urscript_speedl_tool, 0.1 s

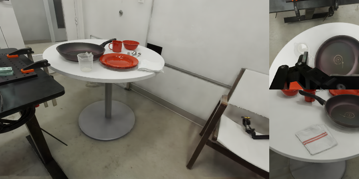R -306 -52 723, -26 96 -9, -67 -12 74, 88. Camera 341, 6 53 85, 99 -12 0

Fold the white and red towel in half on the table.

speedl(in_tool([-0.302, 0.261, 0.042, 0.33, -0.23, 0.28]), a=5)
rq_move(0)
